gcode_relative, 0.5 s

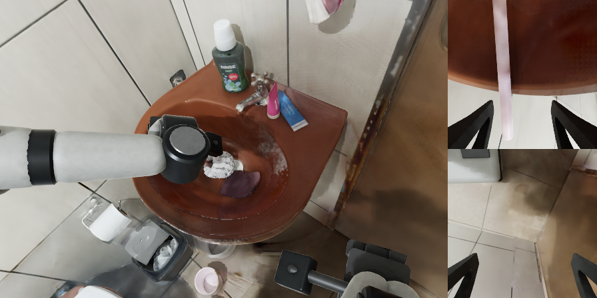R 317 -193 82, 3 -2 -100, 100 -3 3, 89. L 459 219 69, -5 53 -85, -90 -38 -19, 54. Camera 262 -112 559, 43 35 -83, 35 -92 -20

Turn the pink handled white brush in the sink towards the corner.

T2 G91 G1 X12.6 Y3.6 Z-1.3 A2.2 B-0.6 C1.8 S55.2
